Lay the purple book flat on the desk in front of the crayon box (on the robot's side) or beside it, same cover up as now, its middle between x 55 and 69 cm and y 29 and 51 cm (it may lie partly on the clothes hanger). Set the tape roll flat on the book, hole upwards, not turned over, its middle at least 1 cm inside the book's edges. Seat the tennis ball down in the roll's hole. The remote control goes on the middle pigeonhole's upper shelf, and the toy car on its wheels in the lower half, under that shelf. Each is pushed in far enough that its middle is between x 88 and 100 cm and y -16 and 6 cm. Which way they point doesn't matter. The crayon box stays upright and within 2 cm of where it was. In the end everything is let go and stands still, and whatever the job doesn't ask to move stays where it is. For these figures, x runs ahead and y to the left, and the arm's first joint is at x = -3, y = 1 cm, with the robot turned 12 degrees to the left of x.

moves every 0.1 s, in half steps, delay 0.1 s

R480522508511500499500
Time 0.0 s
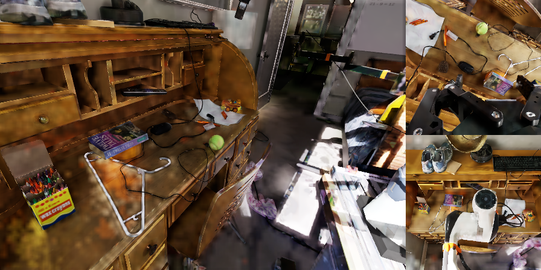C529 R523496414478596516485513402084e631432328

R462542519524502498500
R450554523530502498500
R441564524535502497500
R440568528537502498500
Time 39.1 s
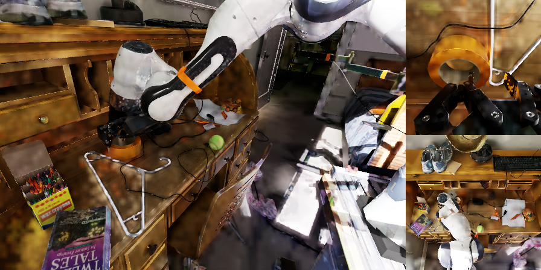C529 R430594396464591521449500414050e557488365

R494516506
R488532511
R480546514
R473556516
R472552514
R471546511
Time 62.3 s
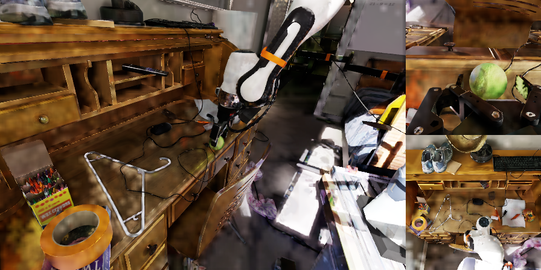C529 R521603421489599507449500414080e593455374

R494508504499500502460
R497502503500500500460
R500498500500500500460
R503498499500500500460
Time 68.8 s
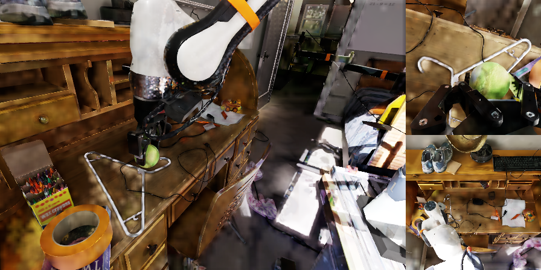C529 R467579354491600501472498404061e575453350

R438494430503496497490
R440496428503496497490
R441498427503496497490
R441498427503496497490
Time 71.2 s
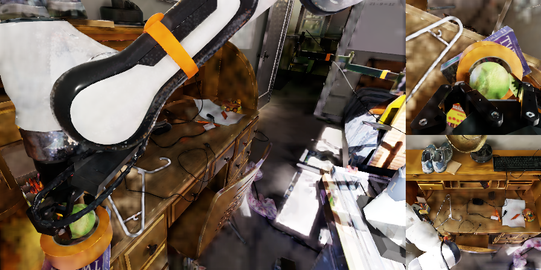C529 R444590314495600498482497402061e553474337

R489508502507502505490
R489506502507502505490
R489504502505502504490
R489504502505502504514
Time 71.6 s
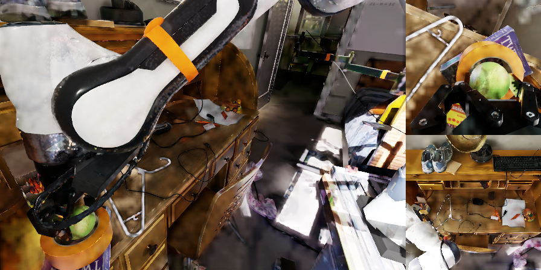C529 R444591314495600498482497402061e553474337

R491504501505502504511
R494504500504502501511
R497502501502502501505
hold
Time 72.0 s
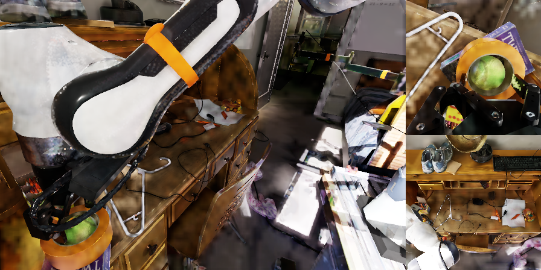C529 R442591314493600501481499402072e553475336

hold
hold
hold
hold
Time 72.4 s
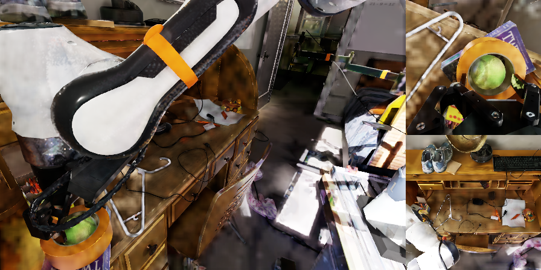C529 R442591314493600501480500402072e553474336

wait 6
R510456508
R518414517
R533402539
R554406557
R575422566500498494500
R572450548500496494500
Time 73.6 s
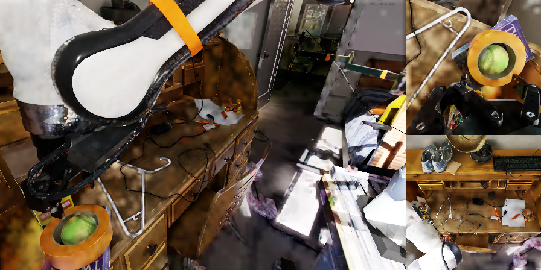C529 R441582319490600501479499402072e556470338

R577464548500498494500
R580472551
R583472560499500497500
R569474545
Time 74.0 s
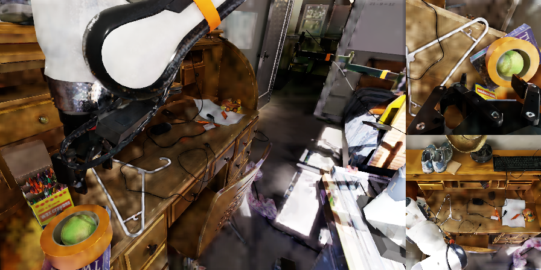C529 R448576330492600503478501402072e562462342

R570476549500502500500
R572480550502504501500
R577484558501504503500
R567486546
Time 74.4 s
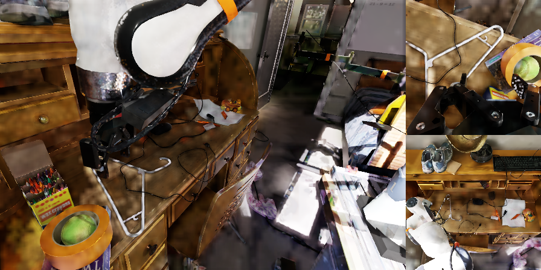C529 R455574339492600504475502403072e568457344

R569486551501504503500
R571486556501506503500
R576484567503508503500
R565484552e548458483
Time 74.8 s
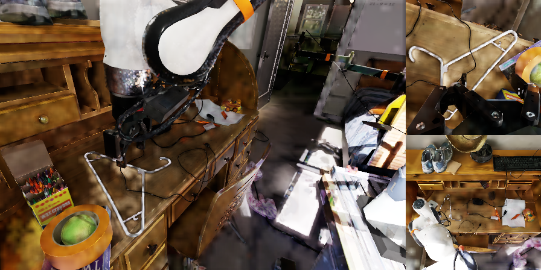C529 R462574349491599505471503404072e573453346

R566484555503504503500
R568484555503504503500
R573484563503506503500
R563486549503504503500
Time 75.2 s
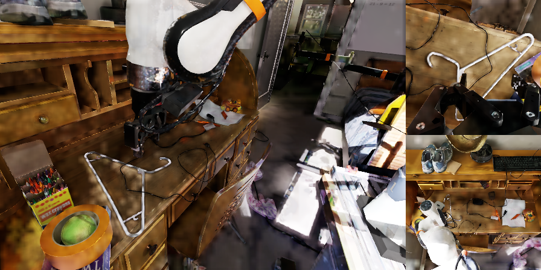C529 R468573358490599508468504406072e577449346

R566486555503506503500
R567486557503506503500
R573486565503508503500
R561486551501504503500
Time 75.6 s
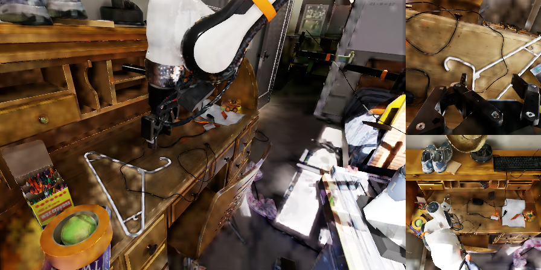C529 R474573367489599510464505407072e581447346

R563484551502504505500
R564484554502506505500
R571486565502508505500
R561486549501506503500
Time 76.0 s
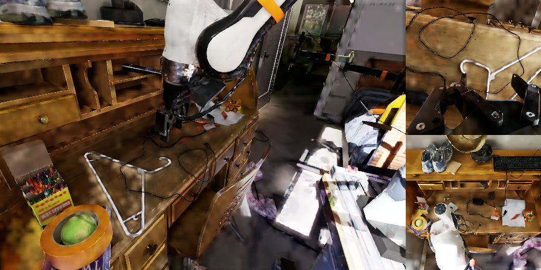C529 R482573378488598513459507409072e586445347

R561486551503506503500
R562486553503506503500
R567486563504508506500
R557488549503504503500
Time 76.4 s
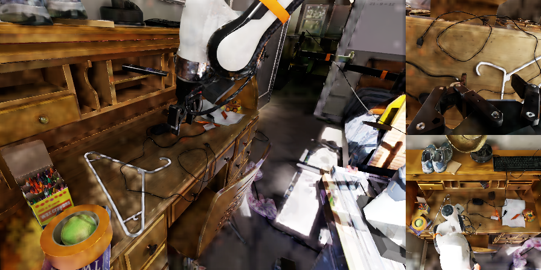C529 R488572386487598515456508411072e588443347

R558488552503506503500
R559488556504506506500
R564488567504508506500
R554490551505506504500
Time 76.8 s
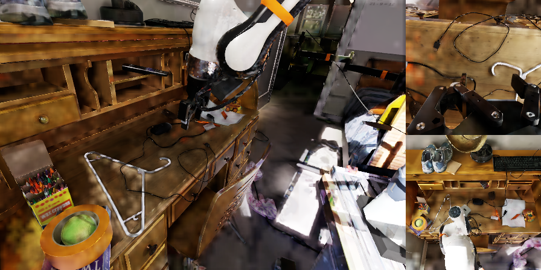C529 R495572397486597517451508413072e592442348

R556490553505506504500
R557490556505508504500
R561490568507510505500
R554490552505506504500
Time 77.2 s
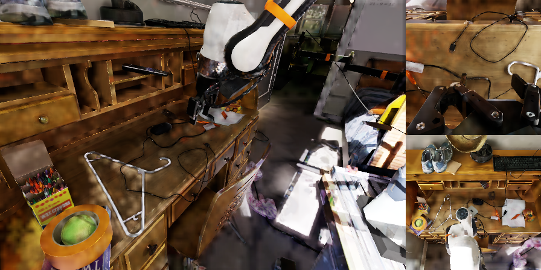C529 R500572406485597520447509416072e593442350

R553492554507506505494
R554492559507508505494
R559492569509510505495
R549492553507508505500
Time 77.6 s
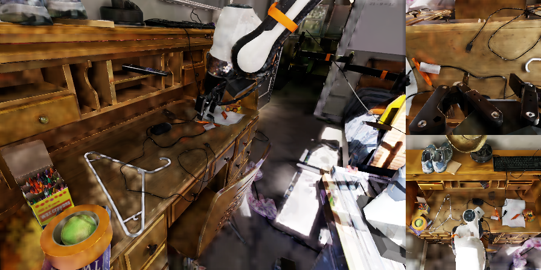C529 R507572417484596523441510420066e595442352

R549496555507508505500
R547498559507510505500
R552502571507514505500
R540504554505512504500
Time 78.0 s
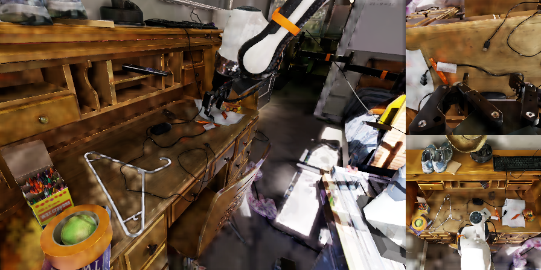C529 R514572427484595528437511423066e597442353

R539506558504512506492
R537508564506514506492
R541508578508516507494e489512519
R532506562507512505500
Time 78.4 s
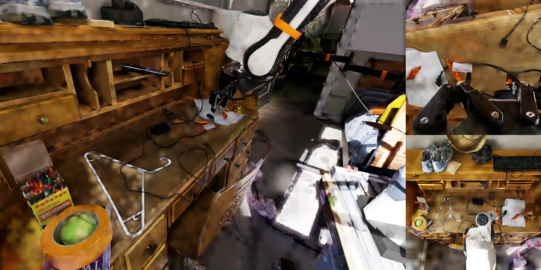C529 R519572435484594531432512428057e597442355

R528508565507514505495
R523508569506514506495
R527508581508518507495
R522508565506514506500
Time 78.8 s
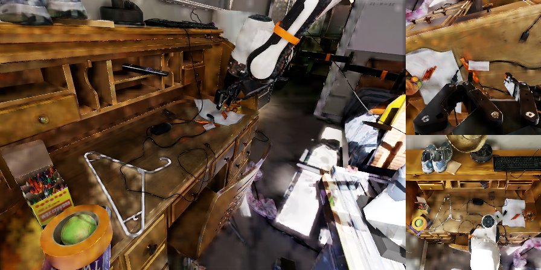C529 R526574447484592536426513434052e596444359

R525510570506514506495
R525510574508516507495
R530510584510518508495
R525510570508514507500
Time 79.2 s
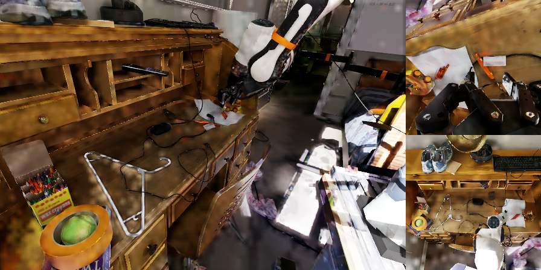C529 R531575457484590540421512441047e594447362

R522512571508516507493
R523512576508518507493
R529512588510520508494
R522510571509516505500
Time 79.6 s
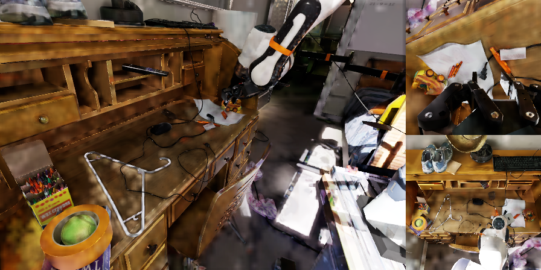C529 R535576466485588544416512447040e593450366

R521512575509516505493
R519512579508518507493
R524514589510522508494
R518510572508518507500
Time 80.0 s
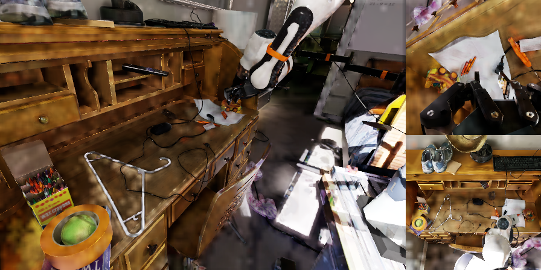C529 R539578476487586549412512455033e590454370

R520514577510518508492
R520514583509520510492
R525516593511524510492
R518512576510518508500
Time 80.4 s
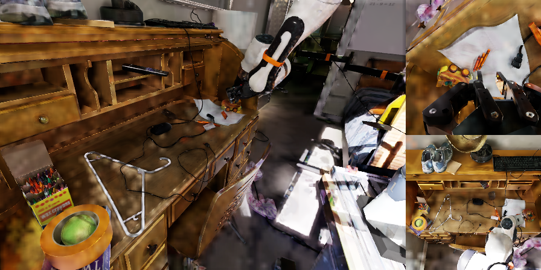C529 R543580487489584553407510464025e588459375

R519514579510518508492
R519514585512520508492
R526514596513524511494
R519510579510518508500
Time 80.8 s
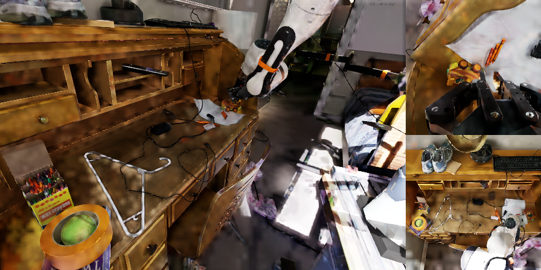C529 R548582499492581558404508475017e585466379

R519514581510520508492
R521514588512522508492
R525512593514522509493
R521512579511518506500
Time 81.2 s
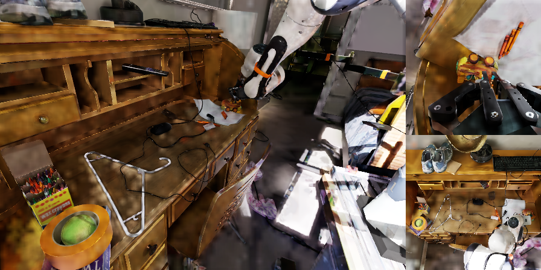C529 R551584508494578562402506484008e583472383

R517510574511516506491
R513508566508514507491
R514506562508514507491
R515504556506512506500
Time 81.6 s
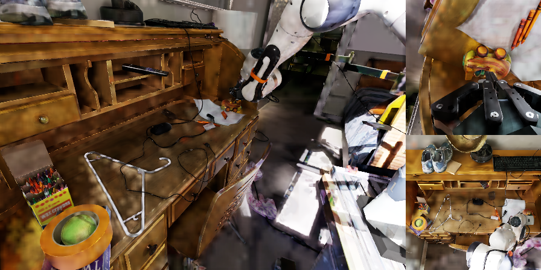C529 R554587518498575566400503493000e581481387

R515504548505512504500
R513502541505510504500
R511502536504510501500
R512500532504508501500
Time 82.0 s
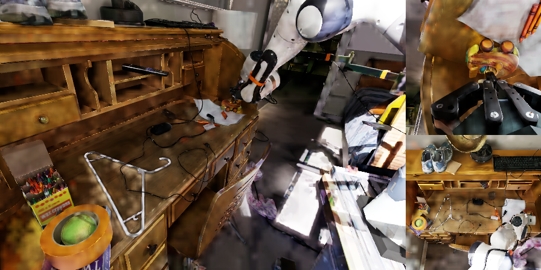C529 R556588524499573568400501497000e581485389

R512500532502508501500
R513500530501508503500
R510500525501508503500
R511500518499506502500e495516502
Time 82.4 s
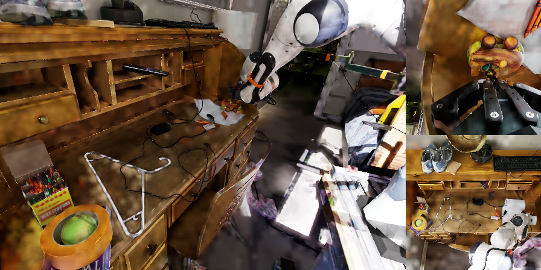C529 R556588527500572569400500499000e581488390

R508498513
R505498510
R502498507
R502498505
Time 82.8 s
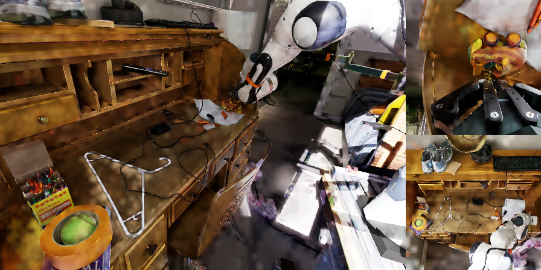C529 R557588528500572570400499501000e580489390

R502498505
R503498503
hold
hold
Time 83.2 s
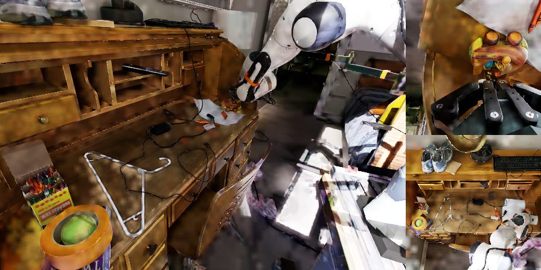C529 R557588529501572569400500501000e580490390

hold
hold
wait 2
R500500519
R499500540
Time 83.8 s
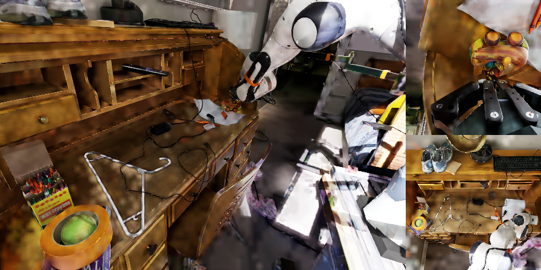C529 R557588529501573569400500501000e580490391

R501500558
R501502570
R499508571
R497514569
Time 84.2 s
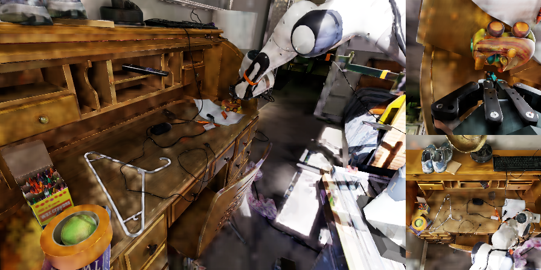C529 R558587535502573568400501502000e582494393

R495520557
R494526549
R493528540
R493530533
